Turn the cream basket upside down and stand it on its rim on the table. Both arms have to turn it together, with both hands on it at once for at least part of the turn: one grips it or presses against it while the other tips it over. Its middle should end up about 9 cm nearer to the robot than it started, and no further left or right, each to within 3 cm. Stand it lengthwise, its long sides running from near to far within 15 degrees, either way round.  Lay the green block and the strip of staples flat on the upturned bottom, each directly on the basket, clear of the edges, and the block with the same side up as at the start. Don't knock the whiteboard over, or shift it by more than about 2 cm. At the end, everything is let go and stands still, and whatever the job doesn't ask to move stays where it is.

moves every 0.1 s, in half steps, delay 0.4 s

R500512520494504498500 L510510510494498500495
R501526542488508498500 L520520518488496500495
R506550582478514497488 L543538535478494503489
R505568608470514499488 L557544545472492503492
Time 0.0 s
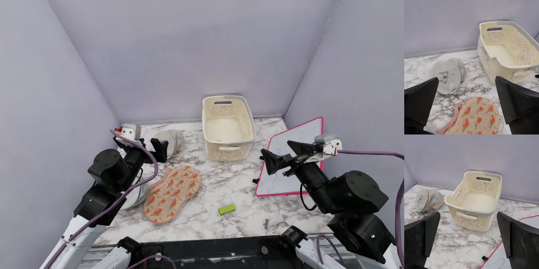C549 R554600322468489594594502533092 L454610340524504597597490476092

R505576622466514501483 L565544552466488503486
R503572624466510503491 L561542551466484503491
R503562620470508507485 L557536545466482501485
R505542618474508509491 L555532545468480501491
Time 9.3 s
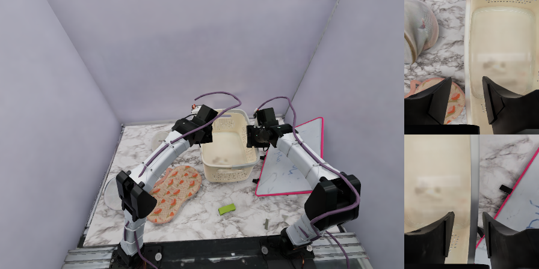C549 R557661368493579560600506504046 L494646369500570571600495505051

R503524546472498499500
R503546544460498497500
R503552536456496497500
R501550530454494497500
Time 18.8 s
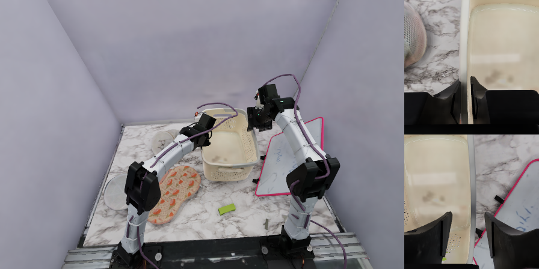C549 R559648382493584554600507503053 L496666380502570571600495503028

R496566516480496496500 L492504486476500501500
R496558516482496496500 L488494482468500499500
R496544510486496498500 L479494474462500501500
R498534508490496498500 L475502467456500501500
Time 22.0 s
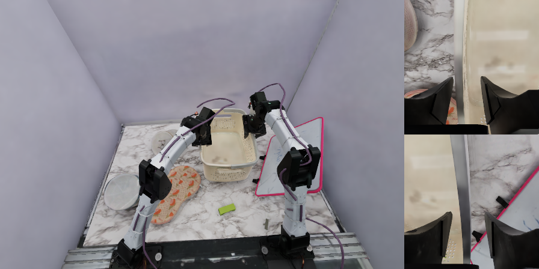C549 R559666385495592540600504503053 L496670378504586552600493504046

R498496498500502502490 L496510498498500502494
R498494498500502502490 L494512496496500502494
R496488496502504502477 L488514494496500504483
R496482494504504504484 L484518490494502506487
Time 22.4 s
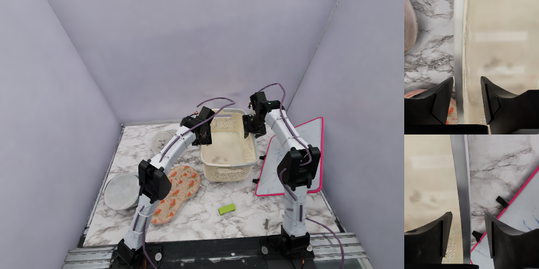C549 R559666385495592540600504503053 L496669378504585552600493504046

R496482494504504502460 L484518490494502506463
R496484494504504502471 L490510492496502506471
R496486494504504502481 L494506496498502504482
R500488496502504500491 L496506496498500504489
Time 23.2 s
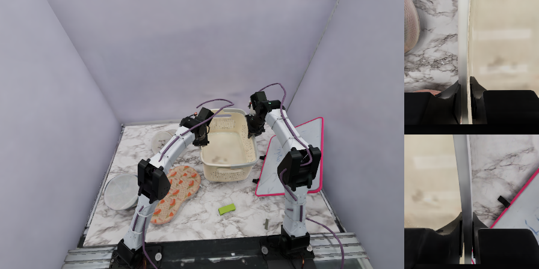C549 R558665385493591540600506503011 L495671378503586551600495503012

R500488496 L496504496
R500488498 L496504496
R498490500 L496506496
R498490502 L494506496
R498478502506500500490 L494490496502496502490
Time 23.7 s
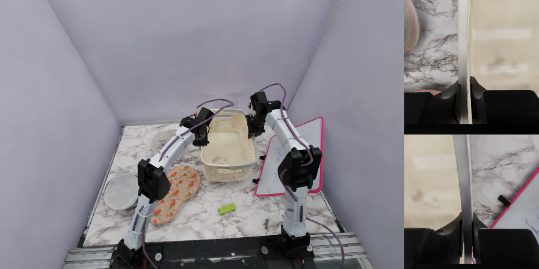C549 R558665384493591540600506502011 L495671378503586551600495502012

R498464502508500502490 L494476498506496504490
R500434502516500502490 L496448500514496504490
R500408504524500501490 L496422502522494503490
R500386508536498501490 L492400512534492505490
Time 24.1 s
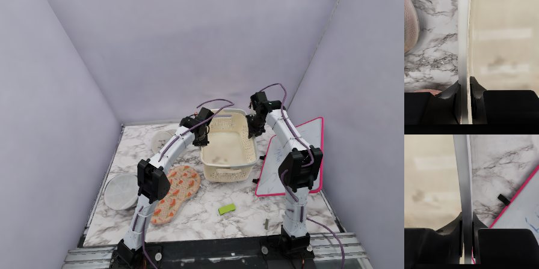C549 R558664383494591540600506502011 L495671378504586550600494502012

R498370516548498503490 L490384520546492505490
R497376526556496503490 L489390530554490507490
R497392536558496503491 L489404540558490507490
R495420550558494503491 L491428552558490507490
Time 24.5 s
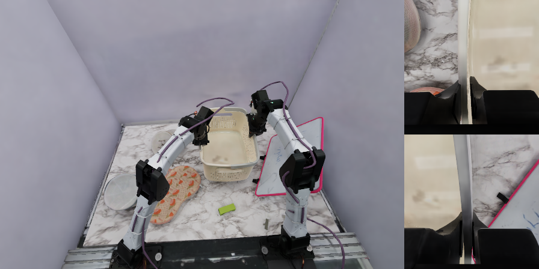C549 R559660383494590543600506502011 L495666377504585553600494502012

R498436564558494503491 L496444566558490507490
R498446574560494505491 L496452574560490509490
R498442578564494504491 L496448580564488508490
R498440580568492504491 L496444580568488506490
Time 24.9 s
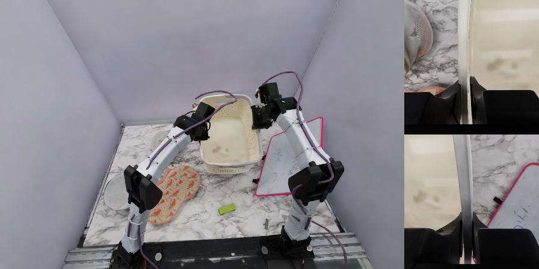C549 R559642381493579561600506504011 L495651376504572569600493501012

R500436580572492504491 L496440580572488506490
R500438578574492504491 L494442580574486506490
R500438578574492504491 L496440578574486506490
R500442576574492504491 L496440574576486506490
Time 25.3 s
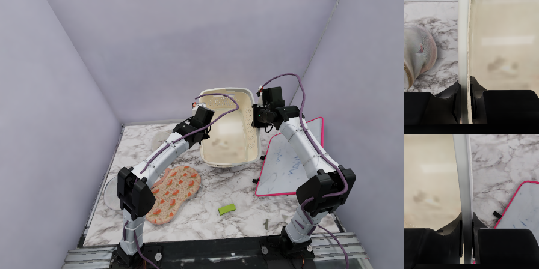C549 R558640384492568573600506506011 L495649380503560580600494501012

R500442574576490504491 L494438570576486506490
R500446570576490506491 L494440566576486506490
R502448568576492506491 L496442564576486506490
R503446556562494503491 L501448552562488503490
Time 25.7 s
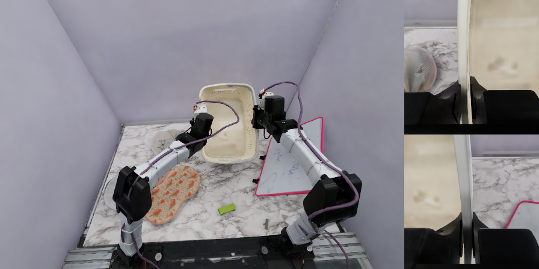C549 R559641390491547588600505508011 L496649388502538593600495500012

R503446544548494499491 L501452538548490499490
R499450536534494499491 L495454524534490499490
R495464530524494501491 L490462518524490501490
R497476528518496502491 L494476514518492502490
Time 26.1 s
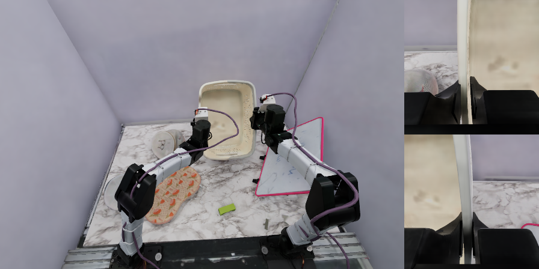C549 R559641396488524596599505511011 L495648395499514599600498501012

R499484526516496502491 L494484514516492502490
R499486524514496502491 L494486514514494502490
R498492520510498502491 L496490510510494502490
R500490514508500502491 L496490508508496500490
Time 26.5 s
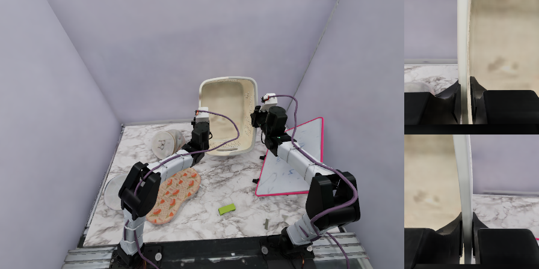C549 R560636398487513598599503513011 L496644397498502600600497502012

R500486508508500502491 L498484504506498500490
R500482504506500502491 L500482502
R502486502 L500486502
R502490502 L502490500
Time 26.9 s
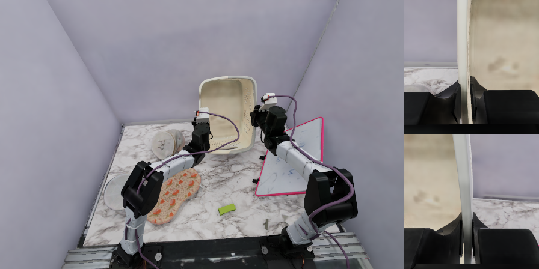C549 R559637401485510598599503515011 L495644398495498600600497504012

R502492500 L502494502
R502492500 L502494502
R502492500 L502494500
R502494500 L502496500
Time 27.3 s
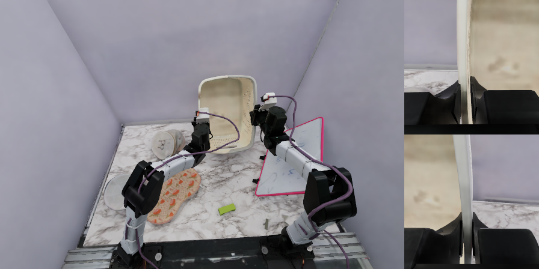C549 R559635401484507598599503516011 L495643399494496600600498506012

R502494500
R502494500
R502494500
R502496500
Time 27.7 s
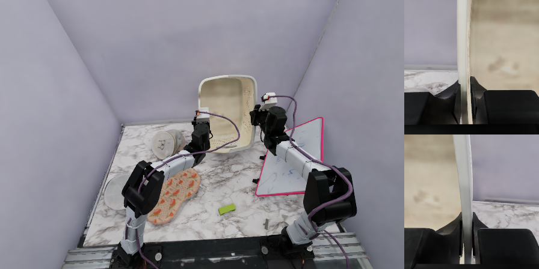C549 R559635401484507598599503516011 L495643399494495600600498506012

hold
hold
R502506506508502500491 L502508506506500500490
R502514512514500500491 L502516512512500500490
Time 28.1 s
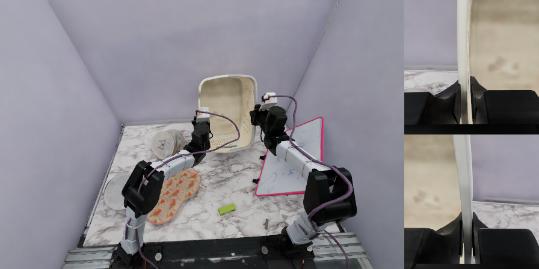C549 R559635401484507599599503515011 L495642399494495600600498506012

R505534524526500501491 L503532526526500501490
R505556534538498503491 L505550536536498503490
R505580538542498505491 L505568542542498505490
R505584538546498507490 L505572542544498507490
R505568530546498507490 L503552536544500507490
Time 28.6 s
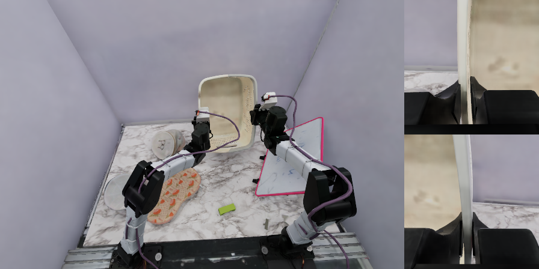C549 R559634402484505599599502516011 L495642400494493600600497506012

R506556520542498507490 L503540528540500509490
R506566508530500505490 L504550518530502509490
R508578502520500506490 L508560512522504509490
R506570496508500504490 L508552506512504508490
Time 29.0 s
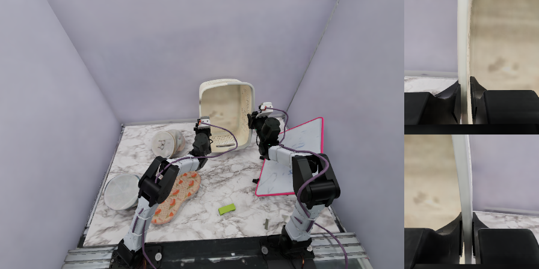C549 R559646410483488598598501517011 L496654407492477597600496508012

R508562494 L508544502502504508490
R506556492492502502490 L508538500496504508490
R506556494488502502490 L508536500494504510490
R506556494488502502536 L508536500494504510535
